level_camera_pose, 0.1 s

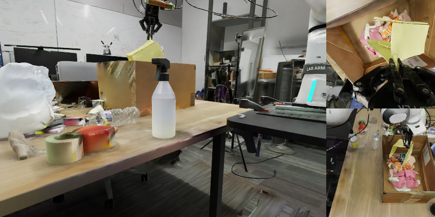R -74 -201 1114, -11 99 8, -91 -7 -41, 8. Camera 199, 0 18 98, 100 0 0
R481450529489599508409493459008

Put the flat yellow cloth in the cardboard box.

R480460530490599507410494457000
